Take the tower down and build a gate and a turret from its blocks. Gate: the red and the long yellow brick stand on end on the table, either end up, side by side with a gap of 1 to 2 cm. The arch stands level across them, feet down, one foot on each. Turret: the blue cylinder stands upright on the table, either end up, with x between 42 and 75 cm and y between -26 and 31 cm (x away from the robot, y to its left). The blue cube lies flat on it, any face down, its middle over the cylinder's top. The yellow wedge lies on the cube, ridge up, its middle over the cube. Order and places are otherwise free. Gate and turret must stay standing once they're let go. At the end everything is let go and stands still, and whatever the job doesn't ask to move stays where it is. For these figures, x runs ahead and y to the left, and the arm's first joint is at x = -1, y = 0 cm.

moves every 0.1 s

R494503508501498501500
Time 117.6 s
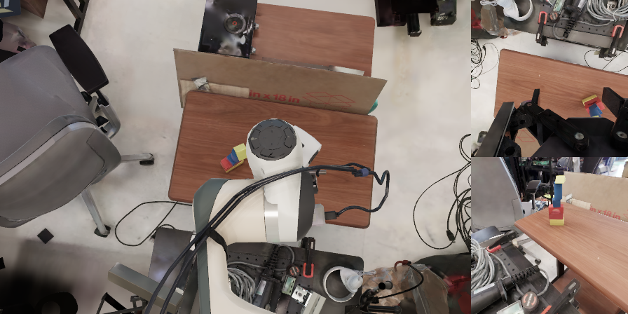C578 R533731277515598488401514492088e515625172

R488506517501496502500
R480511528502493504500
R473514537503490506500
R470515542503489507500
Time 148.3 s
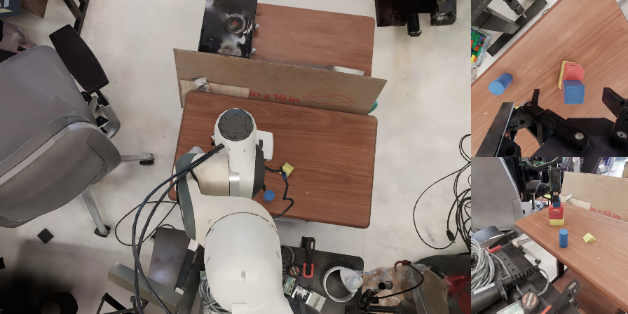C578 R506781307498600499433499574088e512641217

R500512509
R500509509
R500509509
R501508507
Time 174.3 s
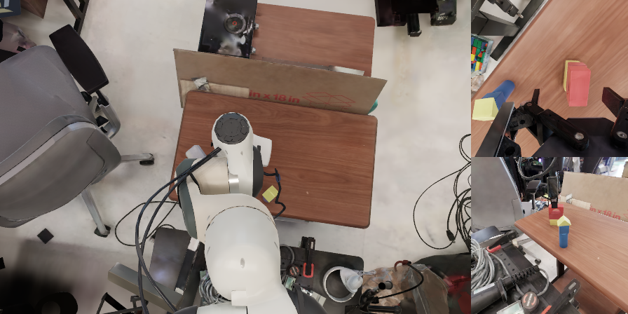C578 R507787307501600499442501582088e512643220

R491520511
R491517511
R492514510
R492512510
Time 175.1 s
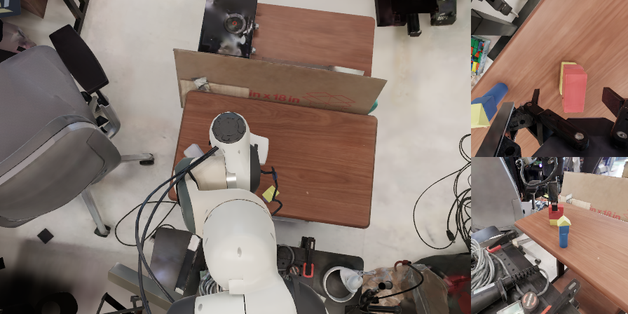C578 R506791309501600500442501581088e511646223

R497505504
hold
hold
R501497498
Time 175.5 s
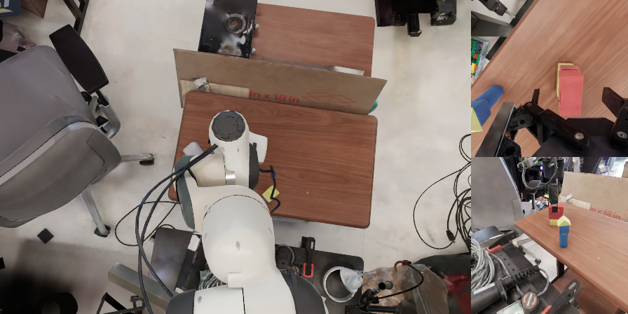C578 R505792310500600500443500582088e511647224

R501497498
R501497497
R501497497
R501497497
R501497497
R501497497
R500497497
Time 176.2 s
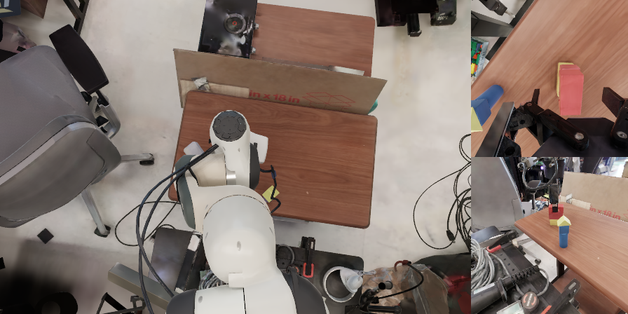C578 R505792310500600500443500582088e511647224

R500497497
R500497497
R500497497
R500498497
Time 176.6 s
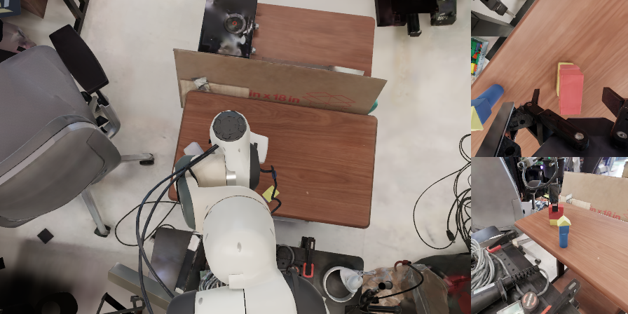C578 R505792310500600500442500582088e511647224

R500499498
hold
hold
hold
hold
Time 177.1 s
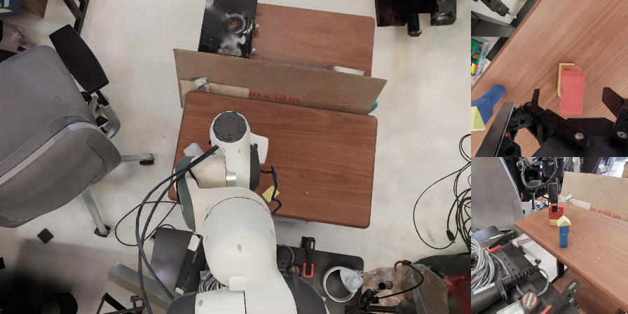C578 R505791309500600500442500582088e511646224

R500501501500501500483
R500501501500501500483
R500501501500501500460
R500501501500500500460
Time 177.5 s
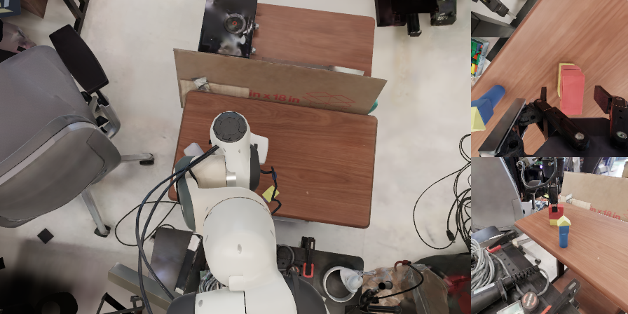C578 R505791309500600500443500582061e511646224

R500501501500500500460
R500501501500500500460
R500501501500500500464
R500501501500500500471
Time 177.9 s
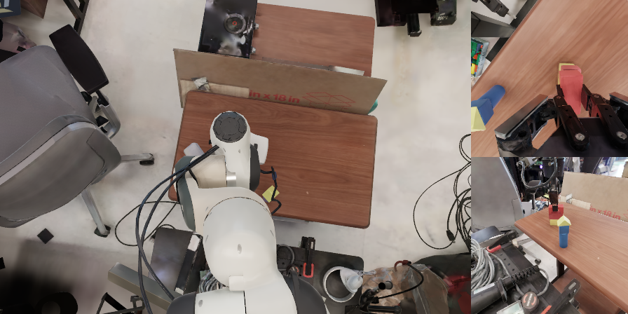C578 R505791309500600500443500582029e511646223

R500501501500500500471
R500501501500500500471
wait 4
R500489501500501500490
R499477501500502500490
R492460494500507500490
R486445486499512500490
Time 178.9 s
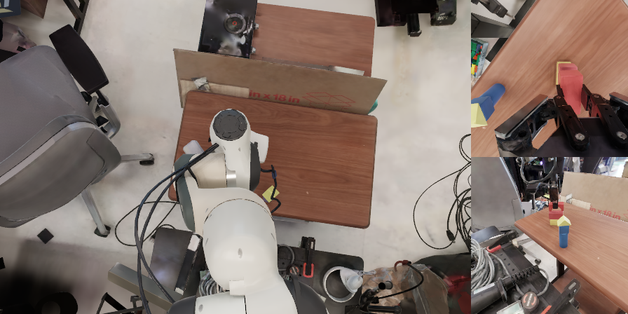C578 R505787310499600500445499584029e511644221

R475453475499515499490
R466468465499515499490
R464485459499514499490
R469508460499514499490
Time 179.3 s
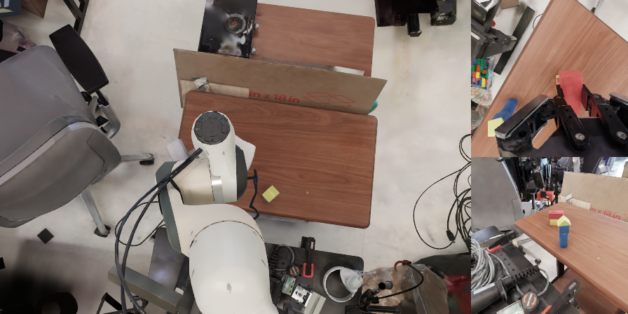C578 R495778303499600499457500590029e509639213

R476522467500514499490
R480532473501514499490
R486540482501514499490
R490544489501513499490
